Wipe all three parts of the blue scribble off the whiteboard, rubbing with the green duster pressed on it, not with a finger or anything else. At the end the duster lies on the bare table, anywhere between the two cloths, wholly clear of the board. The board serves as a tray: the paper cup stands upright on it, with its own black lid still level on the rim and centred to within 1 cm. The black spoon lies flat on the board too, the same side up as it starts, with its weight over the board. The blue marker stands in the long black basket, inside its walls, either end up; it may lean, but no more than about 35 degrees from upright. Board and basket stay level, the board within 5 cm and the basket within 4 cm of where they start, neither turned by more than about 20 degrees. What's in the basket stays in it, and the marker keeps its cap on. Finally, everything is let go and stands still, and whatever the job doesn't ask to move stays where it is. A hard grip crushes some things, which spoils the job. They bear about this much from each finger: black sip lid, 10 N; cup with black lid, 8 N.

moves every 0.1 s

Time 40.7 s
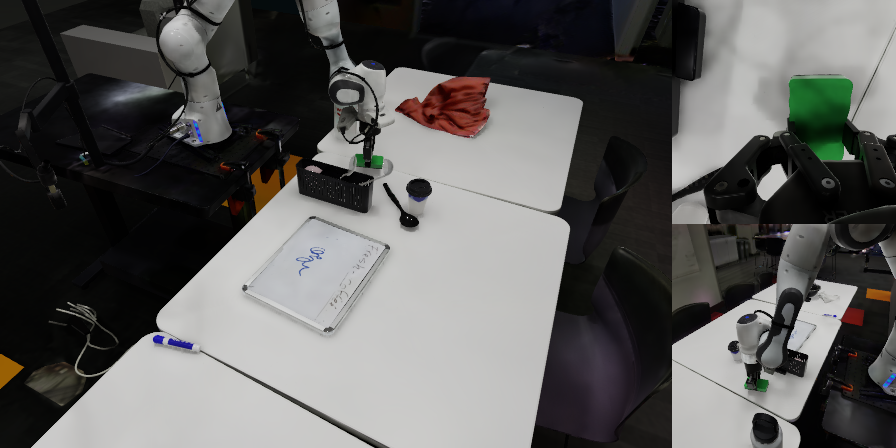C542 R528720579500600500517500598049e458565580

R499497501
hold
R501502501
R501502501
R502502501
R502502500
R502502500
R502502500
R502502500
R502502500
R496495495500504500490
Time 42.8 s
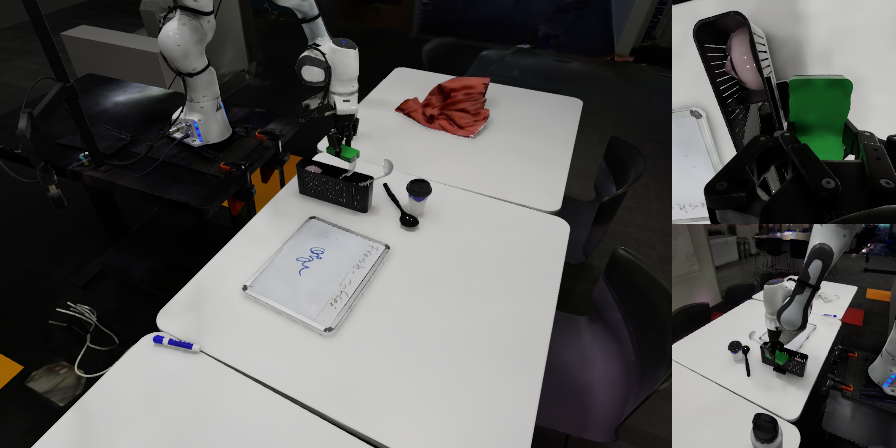C542 R504696556499600499563501578049e434542577

R469477479501511499490
R471481477501509499490
R473484474501508499490
R470485467501508499490
R476487473501506499490
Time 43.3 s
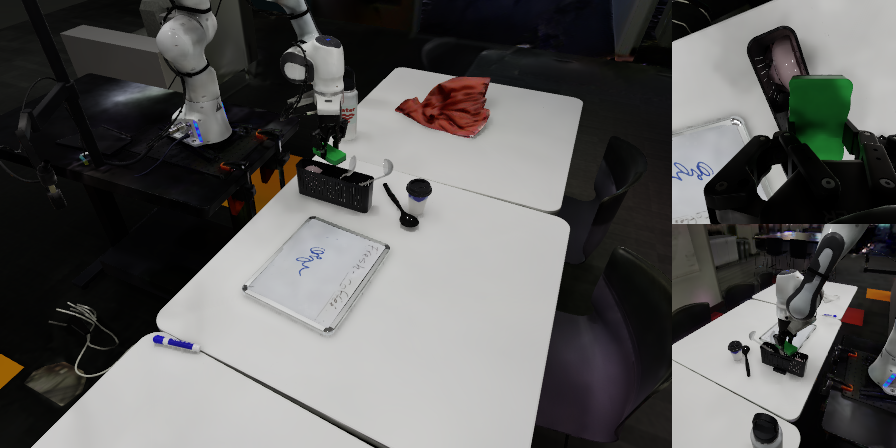C542 R495691546499600499571501570049e426538575

R476489471501503499490
R477492468501501499490
R475494463
R480495470501500499490
R482497468
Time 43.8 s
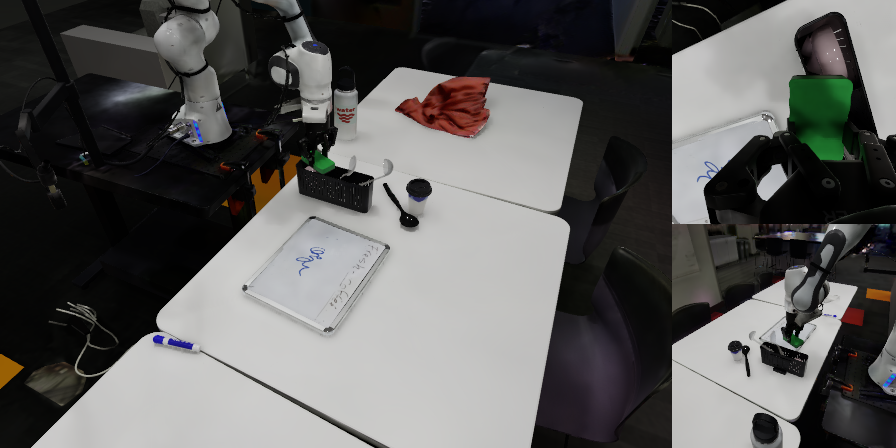C542 R486690532499600500575501566049e422537571

R484500466501501499490
R483502460
R487503466
R490507462500500499490
R494511459500501499490
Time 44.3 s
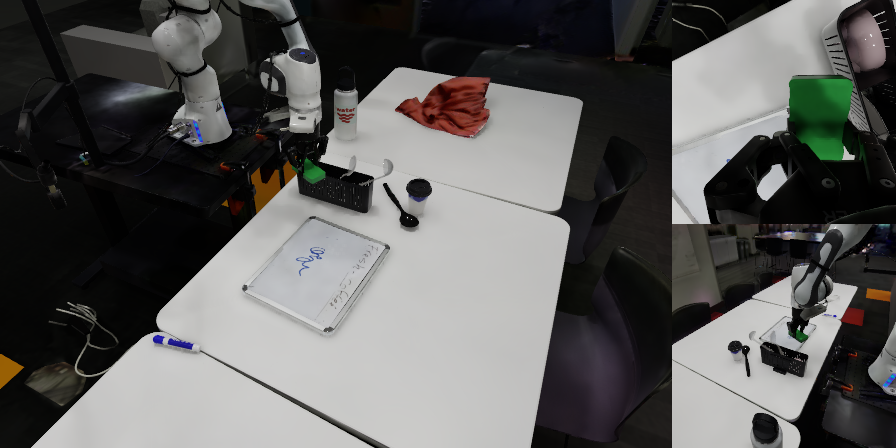C542 R479691521499600501577500564049e422538567

R495514453
R498513460499501499490
R500517458
R503519456499501499490
R504522452499502499490
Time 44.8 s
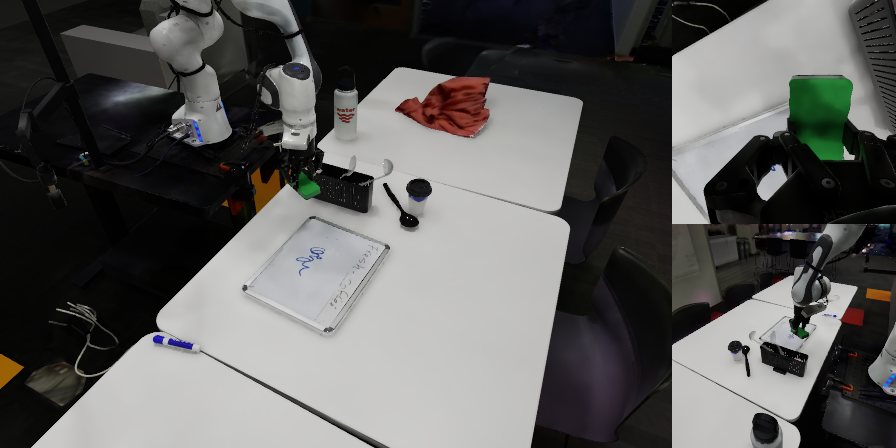C542 R476696508499600501580500561049e426542561

R505519459
R507523459499501499490
R510525458499501499490
R511527455499502498490
R510523462
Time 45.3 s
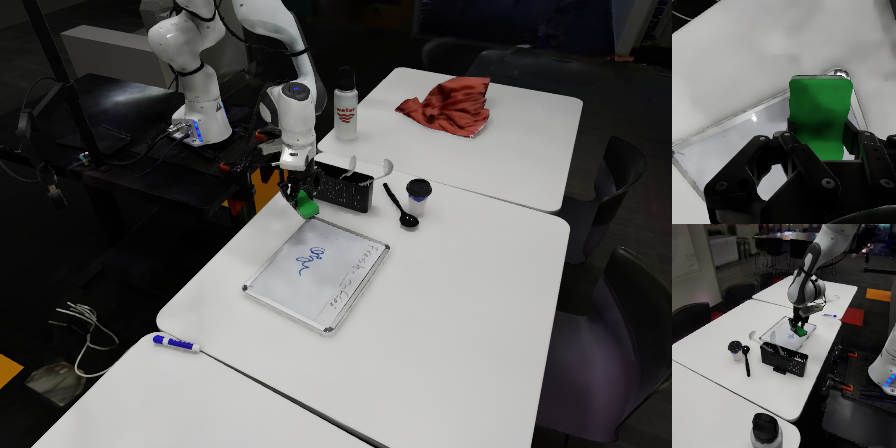C542 R477703495499600501582501557049e433549553

R510525460499501499490
R511527458499501499490
R513529455499502499490
R511525463
R511528463500501499490
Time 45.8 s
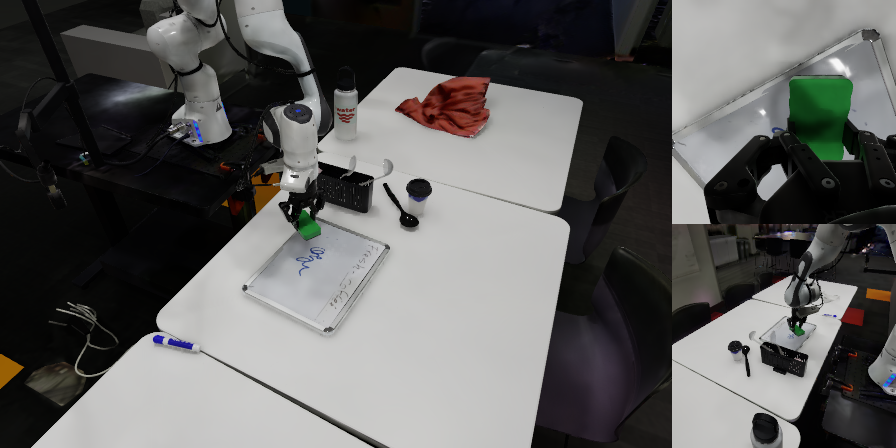C542 R479711482499600499585502553049e438558545

R511529463501501499490
R511529462501502499490
R509523470
R508523475
R508523480
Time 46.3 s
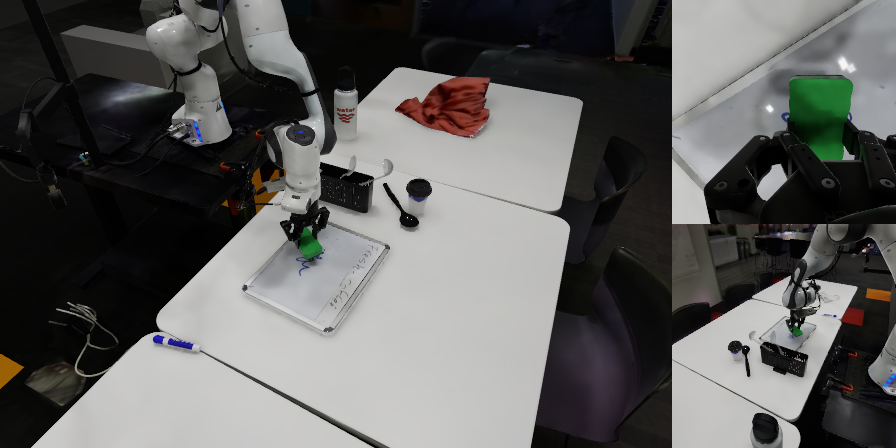C542 R480718472498600500587502550049e441567538

R508522483
R507521484501499498490
R505516487
R504514490
R504512493
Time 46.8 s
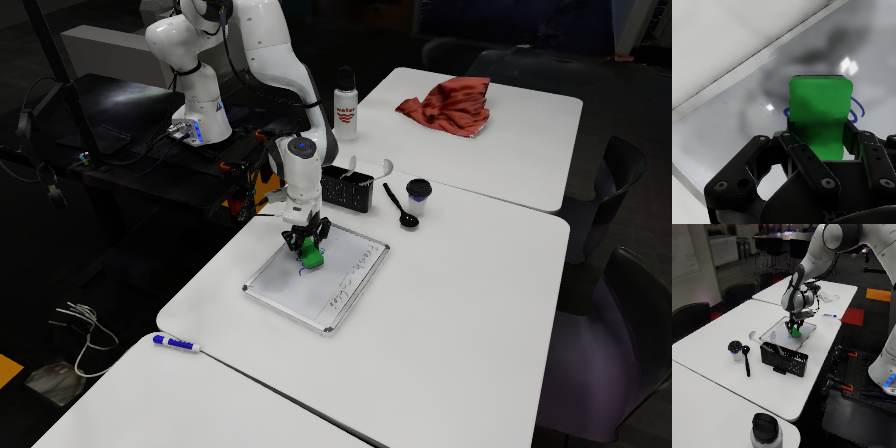C542 R481724469499600500587501549049e442572535

R504512495
R504513495
R504513495
R503513495
R503510494
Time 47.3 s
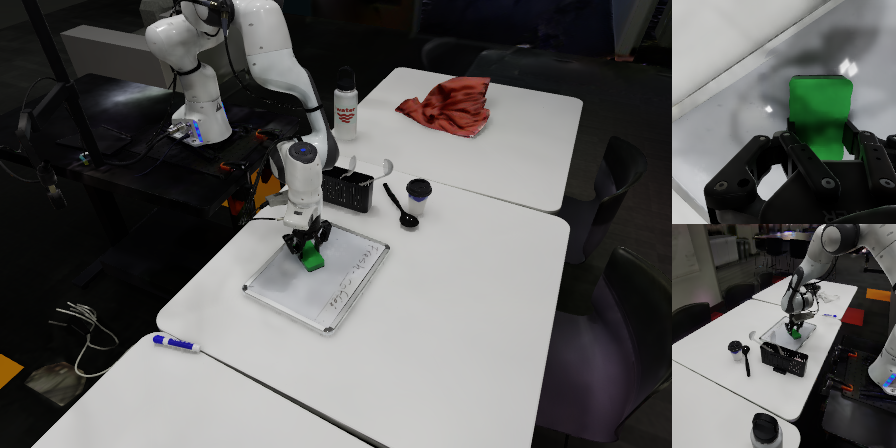C542 R481727469499600501587501549049e443575534

R503509495
R502509495
R502509495
R502509495
R502509496
R501509497
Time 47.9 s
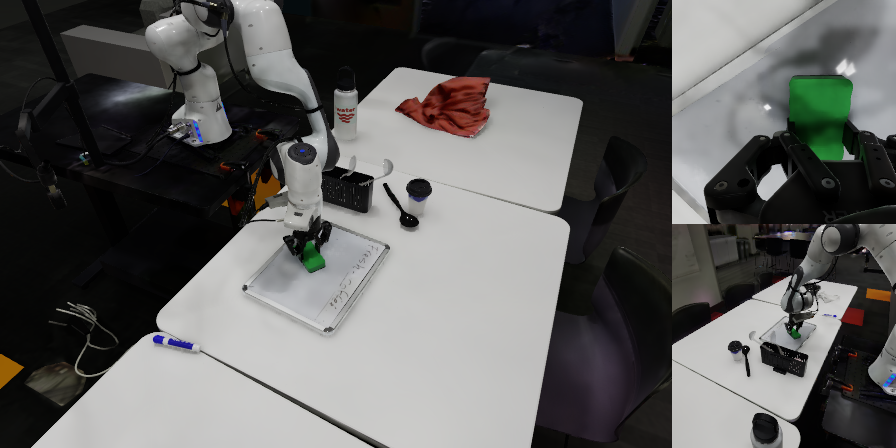C542 R482727468500600501587500550049e443575533

R500509498
R500509498
R500508498
R500508498
R500508498
R500508498
R500508498
R500508498
R500508498
R496507492
R493506486
R488506478
R483507472
R480507469
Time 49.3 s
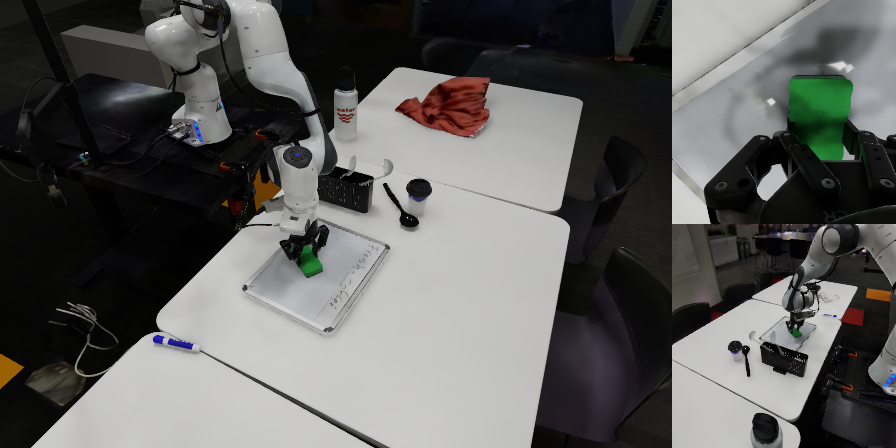C542 R480727463501600500587499550049e441576531

R479507468
R480507470
R482507472
R492507489
R501507505
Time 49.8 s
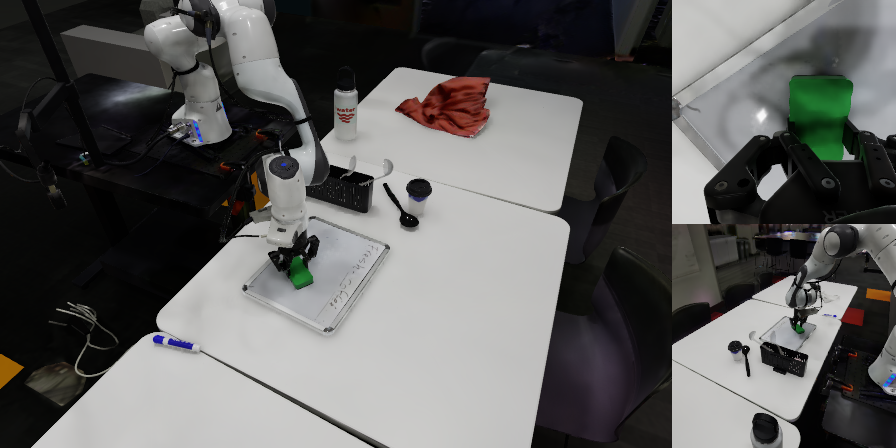C542 R474727453502600500587499549049e438579527

R509507520
R515507530
R518507538
R518507544
R517507547
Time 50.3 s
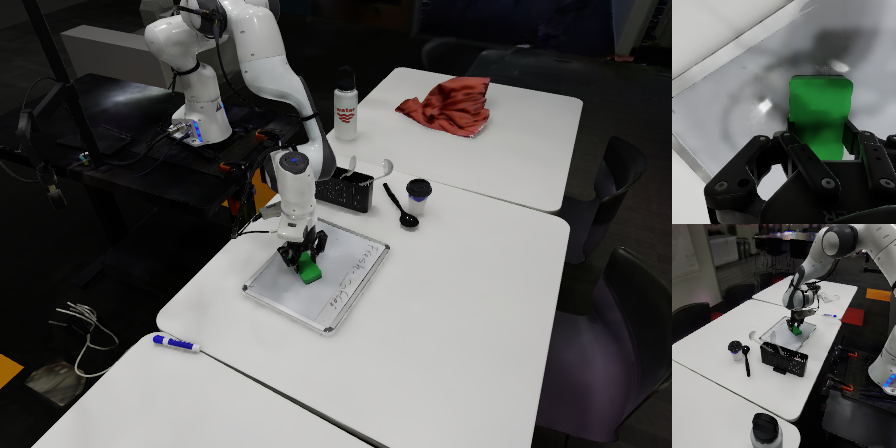C542 R481727459502600500586499552049e441578529

R515507549
R513507549
R512507549
R511507550501502502490
R511507550501502502490
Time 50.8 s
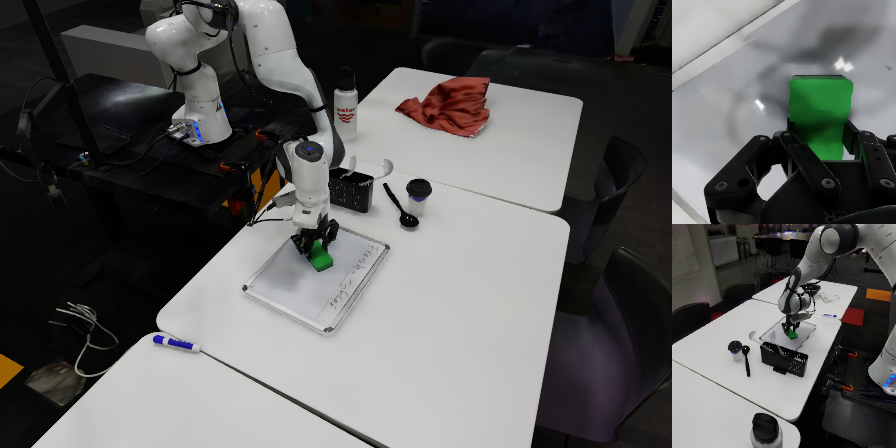C542 R488727470501600499585499552049e445576535

R510507548501502502490
R509507547501503502490
R498506528501503502490
R488506511501502502490
R478506494
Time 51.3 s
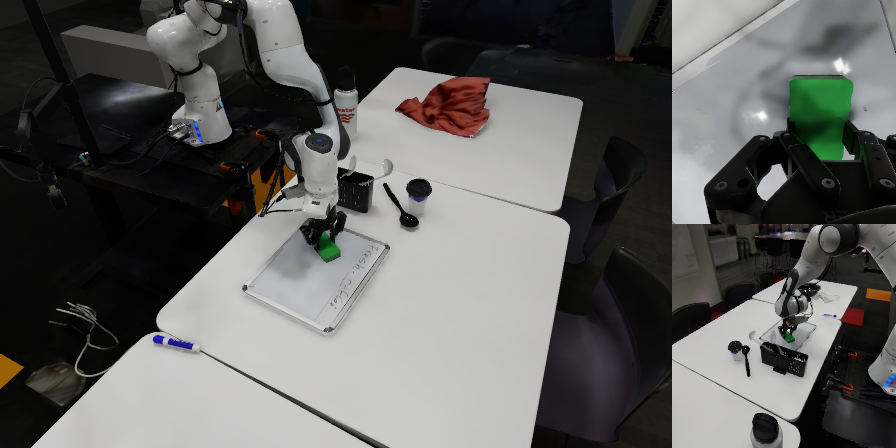C542 R492727478501600499586499552049e447574538

R472506483
R468506474
R466507468
R469506466
R472506466
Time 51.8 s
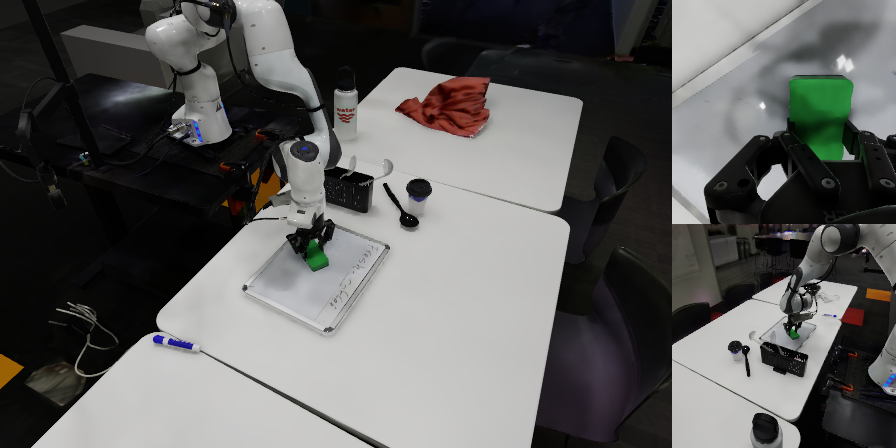C542 R484727468501600500587499549049e443575533

R475506466
R476506466
R476507466
R476507465
R478495469
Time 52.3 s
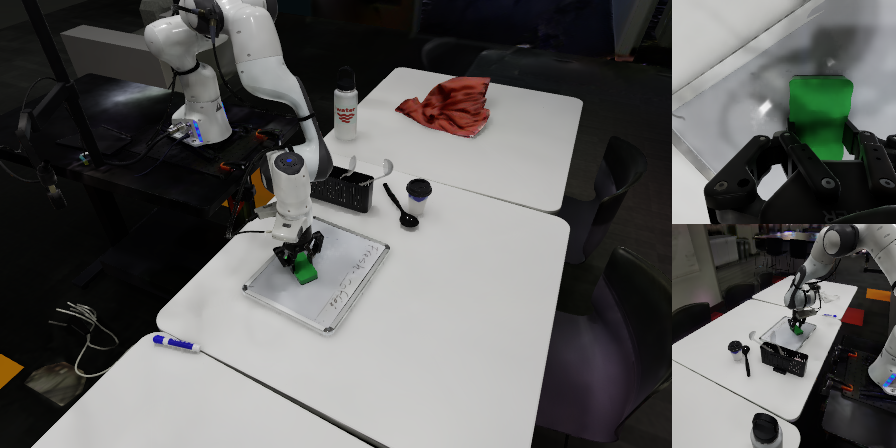C542 R476727456502600500587498549049e439577528

R480483472
R484473479
R489463484
R493468492
R495474498
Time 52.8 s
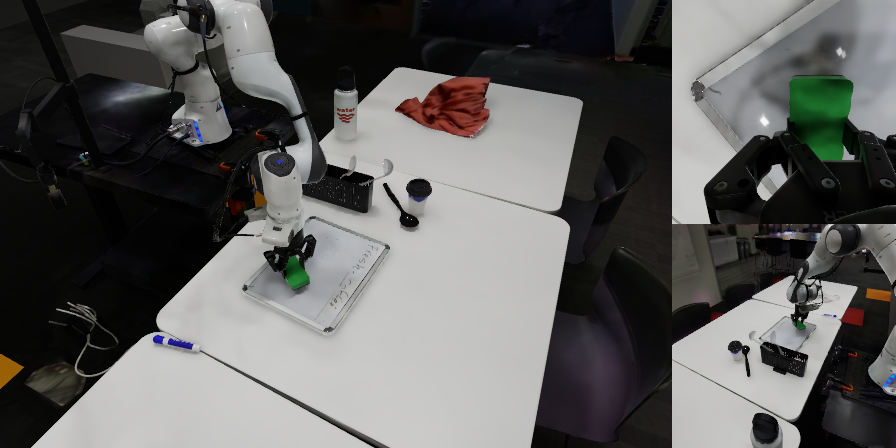C542 R473721448501600500587499549049e436577526

R495482502
R494488503
R493491504
R494491503
R495492503
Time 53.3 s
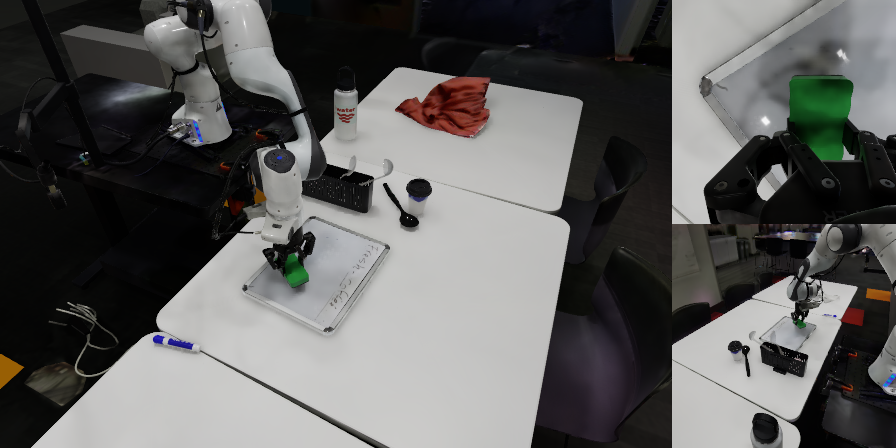C542 R472718448500600500586500551049e436575527

R497494504
R499497503
R500499503
hold
hold
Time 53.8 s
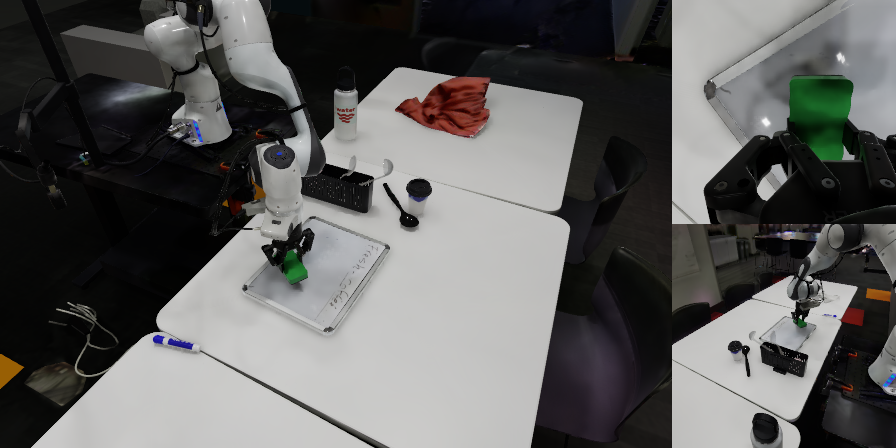C542 R471717449499600500586500551049e435573528

R500501498
R500501497
R501501497
R501501498
R502501498
R502501498
R502501498
R496501502500505499490
R490500505500509499490
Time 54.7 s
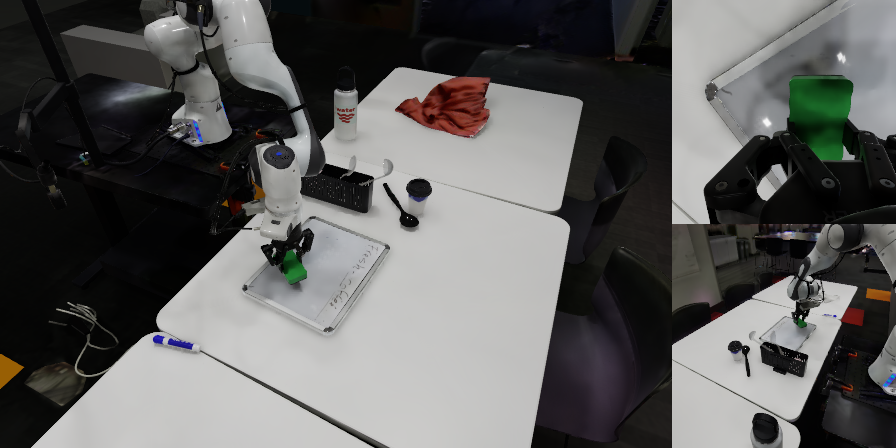C542 R471717449499600500587501549049e435573528

R478499513500515499490
R468498521499520499490
R461497528499524499490
R458496532500525499490
R470494527500519499490
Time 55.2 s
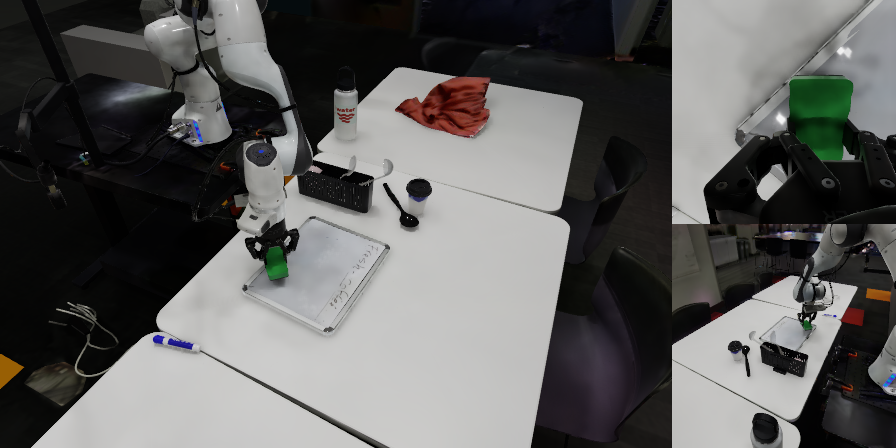C542 R459719455499600501596501527049e433569529

R471495527499519499490
R470496528499521499490
R476496523499517499490
R471498524499518499490
R468499525499520499490
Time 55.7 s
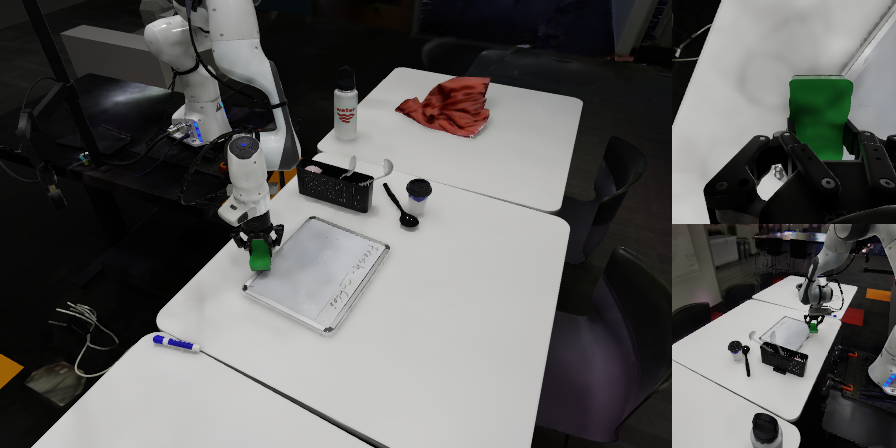C542 R448719463499600501600501504049e431564531

R475498521499517499490
R472501522499518499490
R473502521499518499490
R475502519499517499490
R480507515499513499490
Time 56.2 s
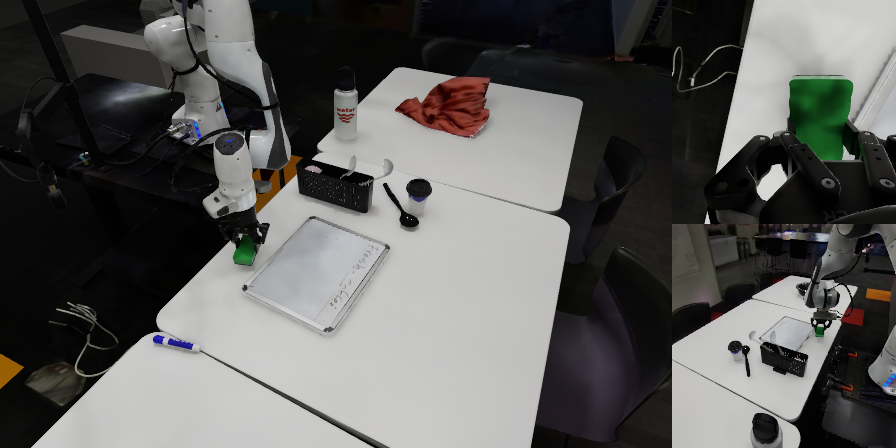C542 R438722470498600501599502484049e430563532

R487510511499510498490
R492512508499508498490
R494513506499507498490
R496511503499505499490
R498512501499504499490
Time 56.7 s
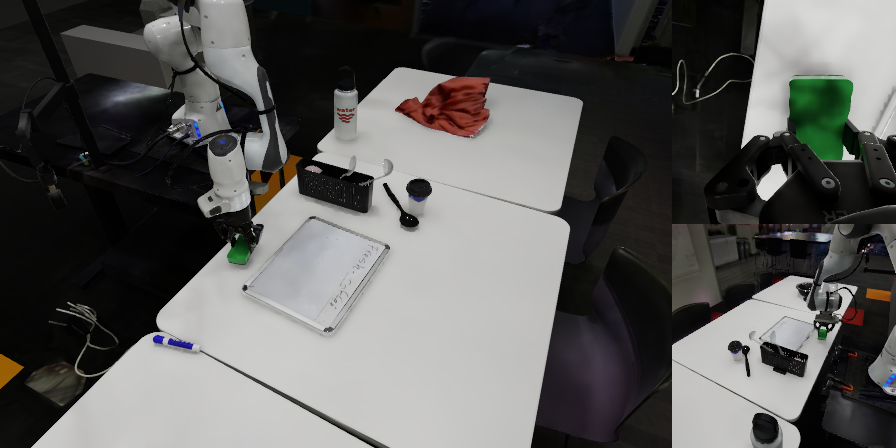C542 R434725473499600501597501476049e428563530

R500512500
R501513499
R501514498
R502515497
R502514495
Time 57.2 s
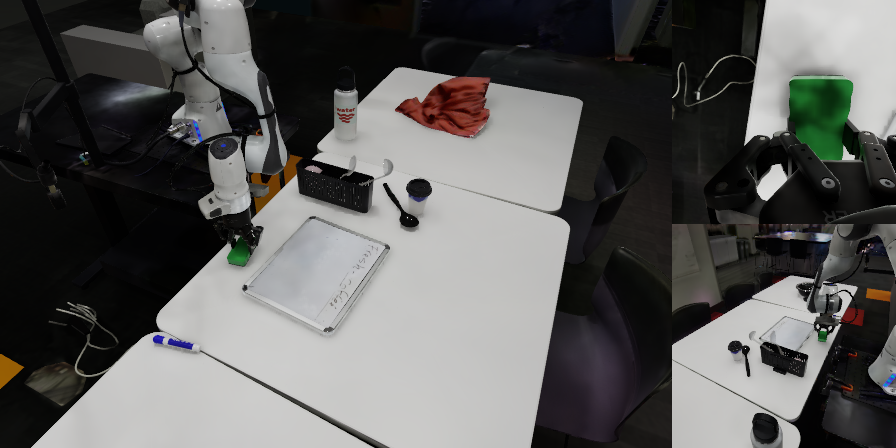C542 R434728474499600501597502475049e428565529

R503511494
R503508494
R503506494
R503505494
R503505495
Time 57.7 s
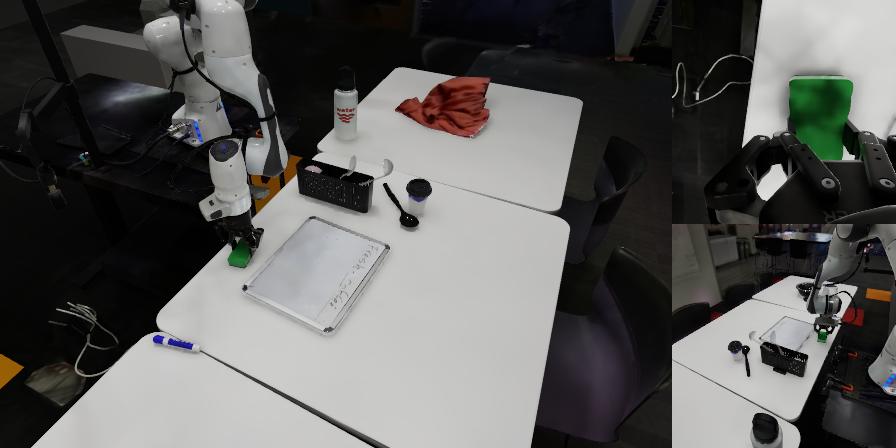C542 R434729474499600501597501474049e428566528

R502505496
R500504497
R500503498
R499502500
R499502501
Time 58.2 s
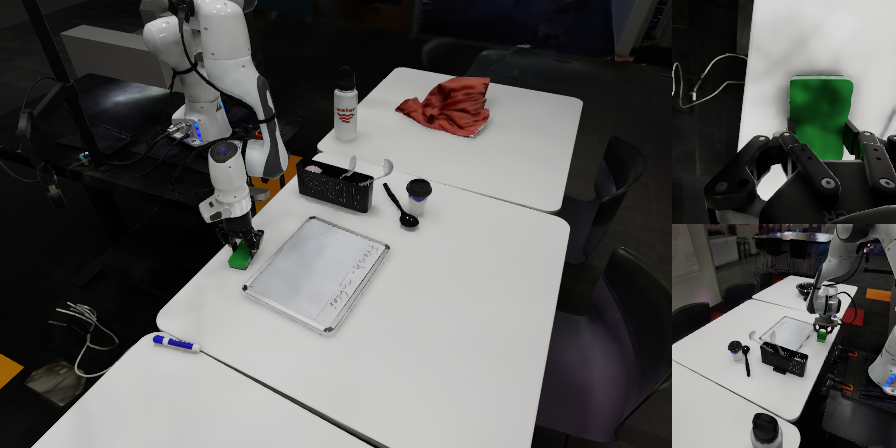C542 R434730473500600500596500473049e428567527

R499502501
R499502501
R499502501
R499502501
R499502501
R499502501
R499502501
R499502501
R499502501500500500525
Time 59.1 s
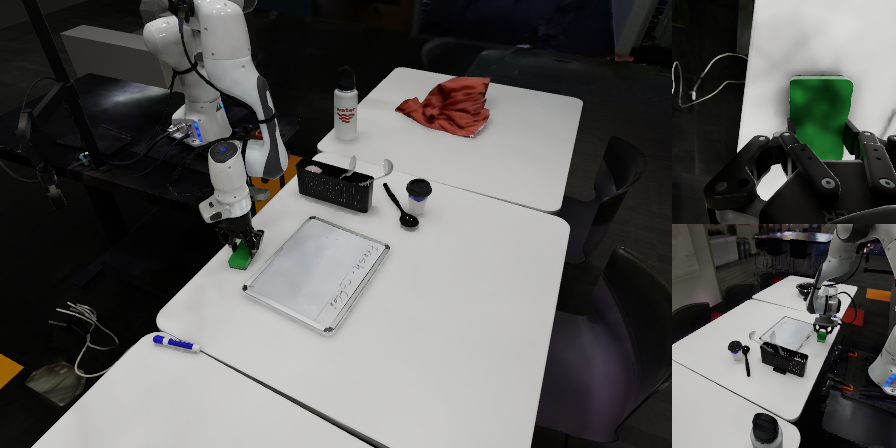C542 R434730473500600500596500474049e428567527

R499502501500500500525
R499502501500500500525
R500500500500500500518
R502496497500500500509
R503493497
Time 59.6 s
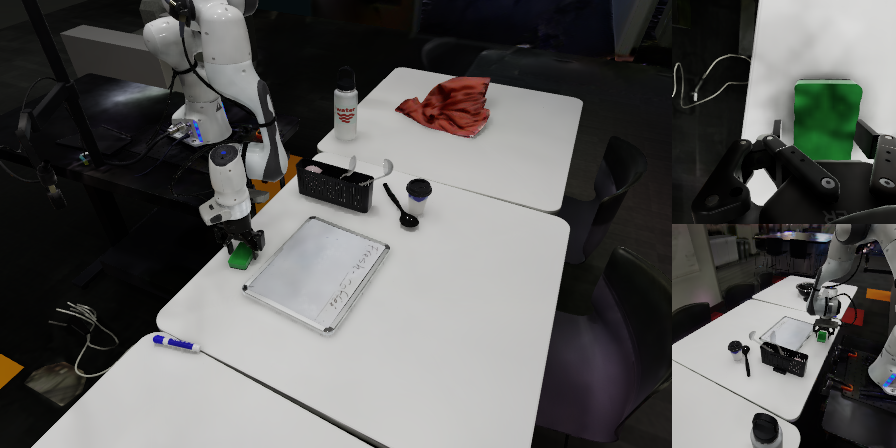C542 R434732473499600501597501474074e428569526

R503492498
R501493500
R500494502
R500494503
R499495503
